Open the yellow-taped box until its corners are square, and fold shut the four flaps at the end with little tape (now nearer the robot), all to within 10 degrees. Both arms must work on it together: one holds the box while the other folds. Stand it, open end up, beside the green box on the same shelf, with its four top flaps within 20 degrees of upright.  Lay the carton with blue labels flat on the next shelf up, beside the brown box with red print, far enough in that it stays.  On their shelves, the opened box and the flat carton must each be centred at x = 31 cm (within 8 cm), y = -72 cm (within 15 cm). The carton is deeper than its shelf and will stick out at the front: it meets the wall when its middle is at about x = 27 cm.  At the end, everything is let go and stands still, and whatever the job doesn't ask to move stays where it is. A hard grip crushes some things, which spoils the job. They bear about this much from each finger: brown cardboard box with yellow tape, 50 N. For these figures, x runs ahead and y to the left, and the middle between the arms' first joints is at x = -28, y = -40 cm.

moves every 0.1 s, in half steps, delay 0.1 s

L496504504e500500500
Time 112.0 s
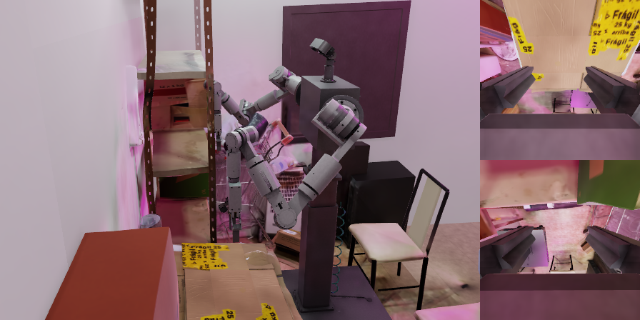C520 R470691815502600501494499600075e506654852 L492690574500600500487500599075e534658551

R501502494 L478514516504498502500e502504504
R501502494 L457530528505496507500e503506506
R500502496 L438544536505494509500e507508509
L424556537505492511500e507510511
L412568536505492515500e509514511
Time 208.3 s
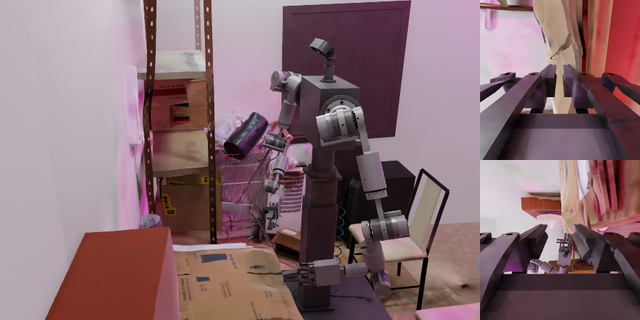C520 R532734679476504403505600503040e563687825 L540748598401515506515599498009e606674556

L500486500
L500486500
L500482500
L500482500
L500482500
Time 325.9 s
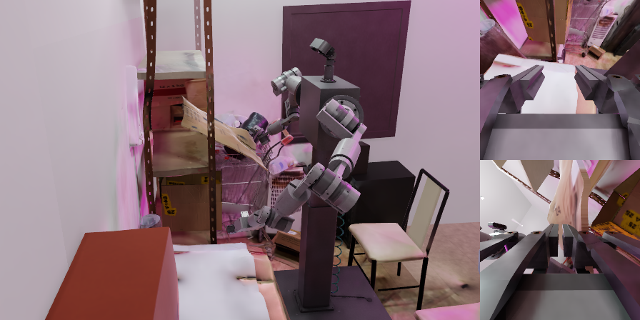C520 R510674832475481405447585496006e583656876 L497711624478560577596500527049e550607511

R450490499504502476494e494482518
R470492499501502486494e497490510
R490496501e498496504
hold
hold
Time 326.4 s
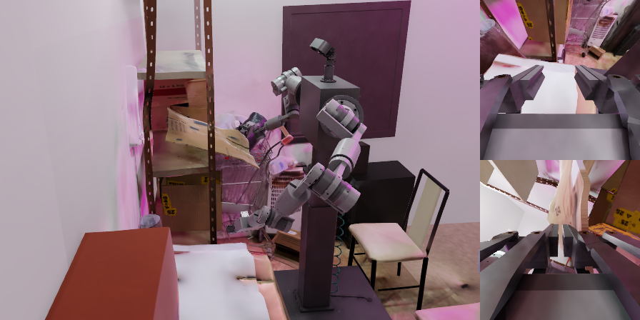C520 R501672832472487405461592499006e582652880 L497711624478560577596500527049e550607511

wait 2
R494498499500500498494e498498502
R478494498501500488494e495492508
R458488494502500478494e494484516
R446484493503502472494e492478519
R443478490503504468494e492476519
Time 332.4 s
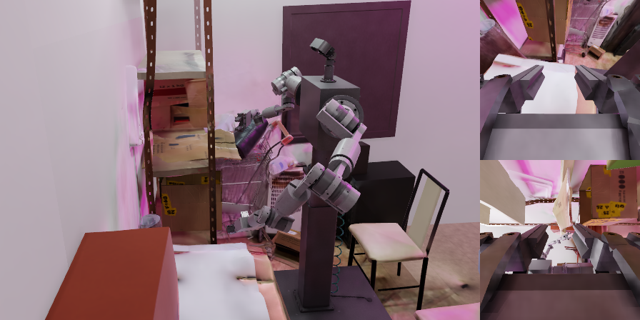C520 R495665854466500406500600501039e576642888 L497711624478560577596500527049e550607511

hold
hold
hold
hold
hold
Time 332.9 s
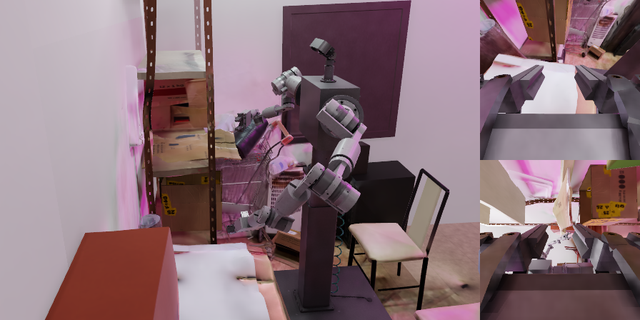C520 R495665854466500406500600501039e576642888 L497711624478560577596500527049e550607511

hold
hold
hold
hold
hold
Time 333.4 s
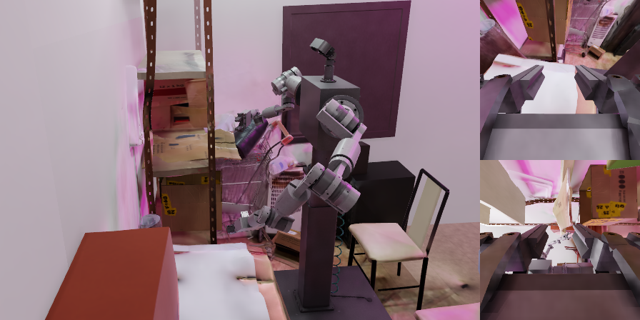C520 R495665854466500406500600501039e576642888 L497711624478560577596500527049e550607511

done
